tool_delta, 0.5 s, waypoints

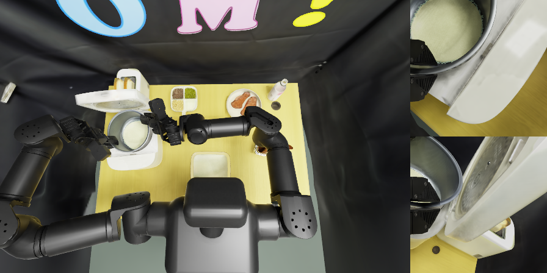R -307 809 250, -70 58 41, 69 44 57, 11. L -460 841 125, 4 100 3, -77 5 -63, 14. Camera 1029, -2 98 19, 100 2 0

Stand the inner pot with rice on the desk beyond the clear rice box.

R505496497500501500489 L500500492500500500486
